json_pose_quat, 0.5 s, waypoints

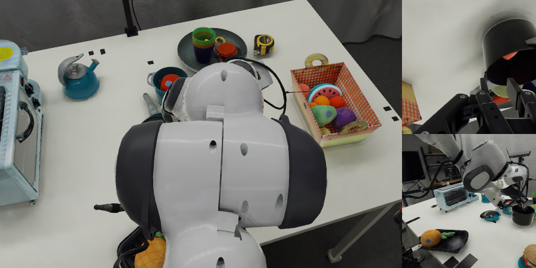R 665 -285 139, 53 -22 -82, 55 82 14, 30. Camera 38 -3 926, 55 -16 -82, -28 -96 0
{"arm": {"position": [0.665, -0.285, 0.139], "rotation": [0.302, 0.298, 0.905, -0.024], "gripper": 0.030}}

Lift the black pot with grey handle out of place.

{"arm": {"position": [0.709, -0.306, 0.073]}}
